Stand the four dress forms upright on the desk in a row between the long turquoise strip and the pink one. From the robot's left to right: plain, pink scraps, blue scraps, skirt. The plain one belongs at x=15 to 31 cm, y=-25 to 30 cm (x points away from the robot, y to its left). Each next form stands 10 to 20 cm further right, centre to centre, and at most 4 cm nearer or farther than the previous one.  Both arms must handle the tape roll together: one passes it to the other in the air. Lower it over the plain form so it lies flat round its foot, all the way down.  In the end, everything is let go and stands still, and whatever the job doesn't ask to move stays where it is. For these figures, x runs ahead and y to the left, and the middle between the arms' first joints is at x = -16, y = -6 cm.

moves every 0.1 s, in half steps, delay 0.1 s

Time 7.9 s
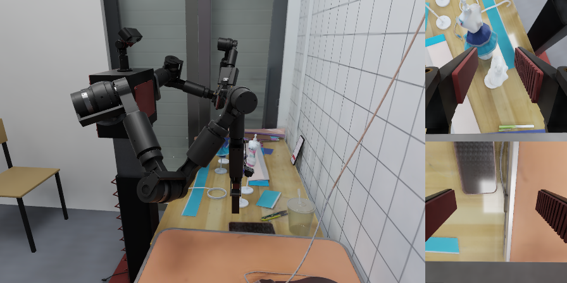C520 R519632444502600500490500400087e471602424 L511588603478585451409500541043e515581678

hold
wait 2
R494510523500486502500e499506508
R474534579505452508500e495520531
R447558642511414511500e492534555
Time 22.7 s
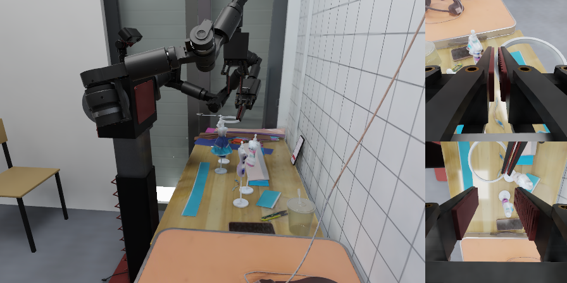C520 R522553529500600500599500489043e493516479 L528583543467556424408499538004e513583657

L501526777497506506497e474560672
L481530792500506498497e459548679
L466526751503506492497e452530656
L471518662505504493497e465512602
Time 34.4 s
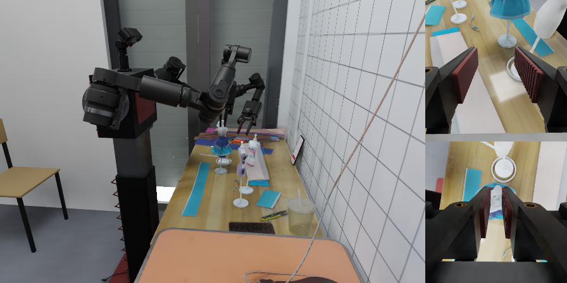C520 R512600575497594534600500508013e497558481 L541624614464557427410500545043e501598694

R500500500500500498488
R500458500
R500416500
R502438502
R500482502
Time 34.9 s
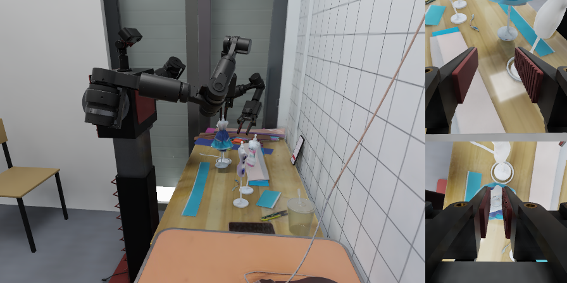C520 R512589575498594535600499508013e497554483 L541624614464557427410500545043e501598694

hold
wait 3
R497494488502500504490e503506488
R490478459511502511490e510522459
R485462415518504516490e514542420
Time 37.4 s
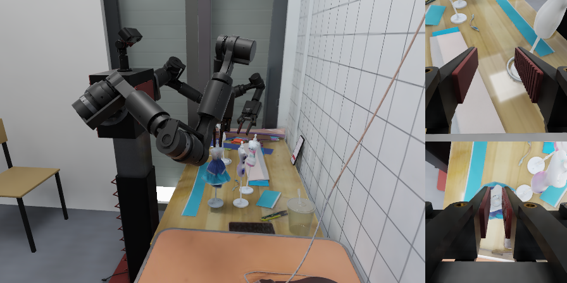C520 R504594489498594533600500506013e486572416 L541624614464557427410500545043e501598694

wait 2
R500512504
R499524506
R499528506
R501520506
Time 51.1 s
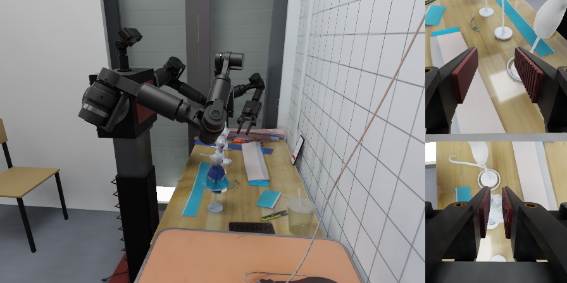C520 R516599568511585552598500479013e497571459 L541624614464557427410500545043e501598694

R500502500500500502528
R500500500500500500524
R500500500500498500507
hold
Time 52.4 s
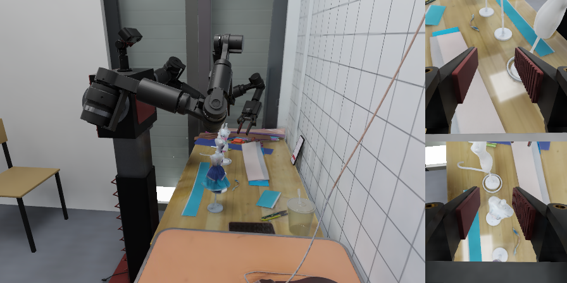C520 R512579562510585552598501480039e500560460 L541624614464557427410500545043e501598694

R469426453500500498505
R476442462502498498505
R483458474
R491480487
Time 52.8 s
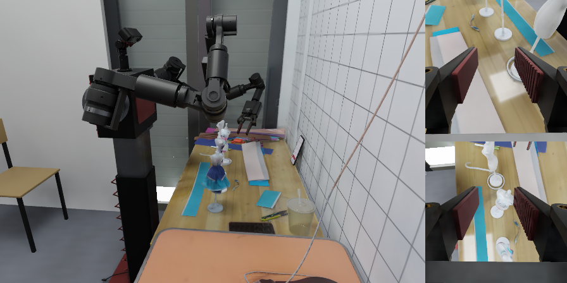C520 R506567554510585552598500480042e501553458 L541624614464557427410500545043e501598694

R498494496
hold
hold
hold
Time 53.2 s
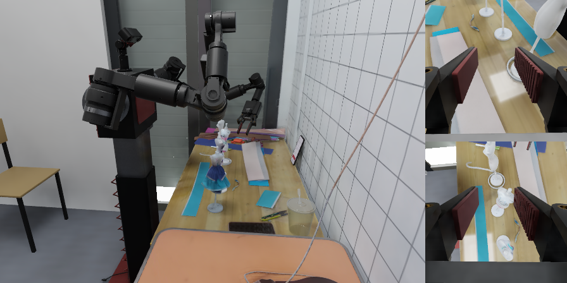C520 R506566554511584553598500480042e501552458 L541624614464557427410500545043e501598694

hold
hold
hold
hold
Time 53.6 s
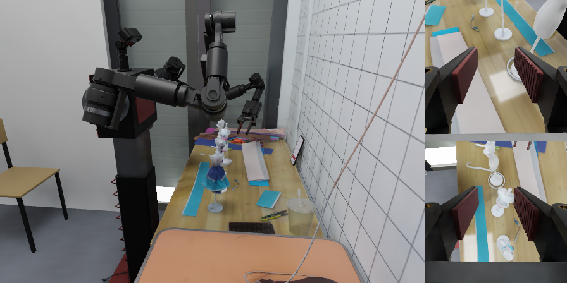C520 R506566554511584553598500480042e501552458 L541624614464557427410500545043e501598694

hold
hold
hold
hold
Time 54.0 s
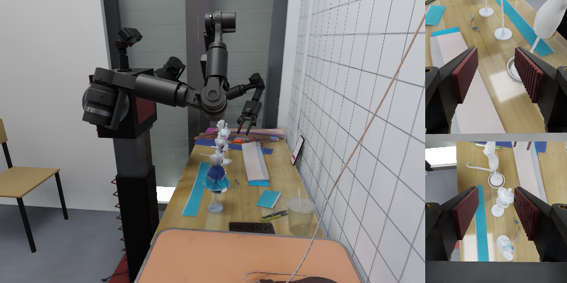C520 R506566554511584552598500480042e501552458 L541624614464557427410500545043e501598694

hold
hold
hold
hold
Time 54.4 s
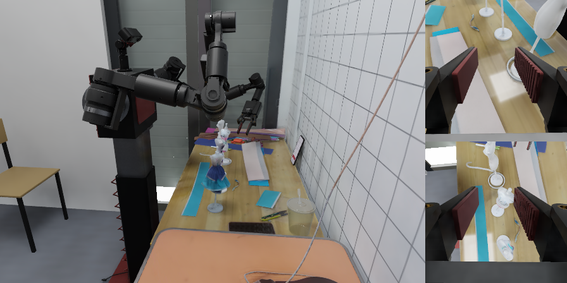C520 R506566554511584552598500480042e501552458 L541624614464557427410500545043e501598694

done
